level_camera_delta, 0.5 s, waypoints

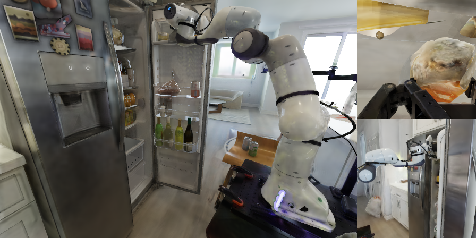R 24 -303 1170, 22 -4 97, -97 7 23, 60. Camera 1254, 1 30 95, 100 -2 0

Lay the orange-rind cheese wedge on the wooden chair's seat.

R475494392499484498499
